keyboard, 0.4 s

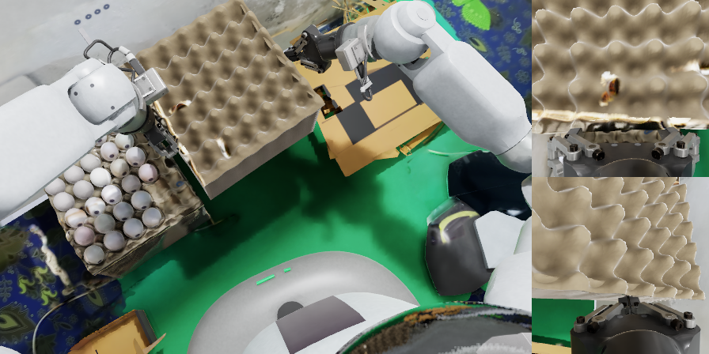R 31 865 513, -67 70 26, -45 -65 61, 0. L -207 865 347, 8 97 23, 57 15 -81, 97. Camera 1245, 0 96 27, 100 0 0

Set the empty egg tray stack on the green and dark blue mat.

R> d21 f31 w14 e1 L> d21 f32 w18 e1
